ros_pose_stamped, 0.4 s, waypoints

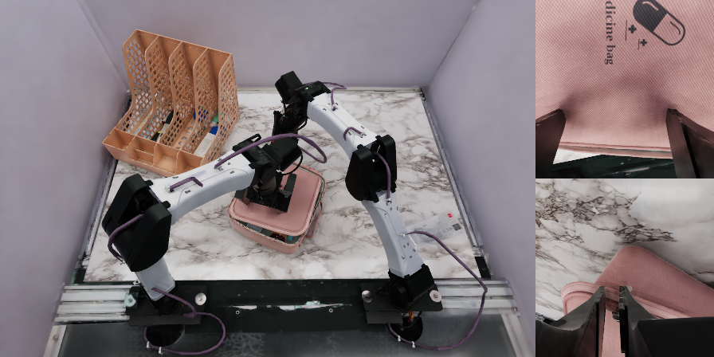R 431 21 87, 10 40 -91, -10 -91 -41, 11. L 231 48 110, 24 -8 -97, -31 -95 1, 88. Camera -114 44 854, 49 -1 -87, -1 -100 0
right_pose: {position: {x: 0.4309, y: 0.0206, z: 0.0866}, orientation: {x: -0.976, y: 0.058, z: -0.041, w: 0.208}}
right_gripper: {position: 0.0107}
left_pose: {position: {x: 0.2305, y: 0.0483, z: 0.1101}, orientation: {x: 0.980, y: -0.154, z: 0.126, w: 0.023}}
left_gripper: {position: 0.0881}

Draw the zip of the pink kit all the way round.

right_pose: {position: {x: 0.4257, y: 0.0708, z: 0.0793}, orientation: {x: -0.942, y: -0.159, z: -0.095, w: 0.281}}
right_gripper: {position: 0.0000}
left_pose: {position: {x: 0.2286, y: 0.0496, z: 0.0931}, orientation: {x: 0.981, y: -0.159, z: 0.114, w: 0.015}}
left_gripper: {position: 0.0886}
